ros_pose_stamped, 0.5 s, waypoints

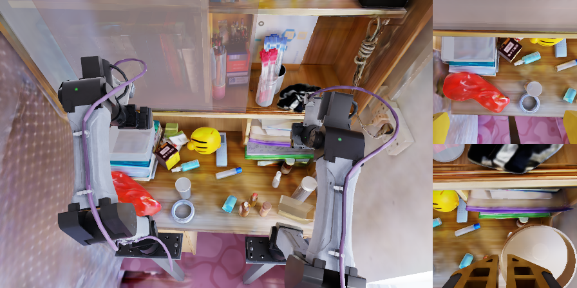R 255 -237 483, 68 -1 -73, -1 -100 1, 3. L 270 258 486, 47 1 -88, 3 -100 1, 93. Camera -171 -8 1026, 57 2 -82, 4 -100 1
right_pose: {position: {x: 0.2549, y: -0.2374, z: 0.4832}, orientation: {x: 0.931, y: -0.002, z: 0.364, w: 0.003}}
right_gripper: {position: 0.0027}
left_pose: {position: {x: 0.2702, y: 0.2584, z: 0.4859}, orientation: {x: -0.970, y: -0.017, z: -0.241, w: 0.001}}
left_gripper: {position: 0.0930}

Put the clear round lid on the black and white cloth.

right_pose: {position: {x: 0.3846, y: -0.2451, z: 0.5353}, orientation: {x: 0.916, y: 0.053, z: 0.396, w: -0.022}}
right_gripper: {position: 0.0000}
left_pose: {position: {x: 0.2702, y: 0.2583, z: 0.4860}, orientation: {x: -0.970, y: -0.017, z: -0.242, w: 0.001}}
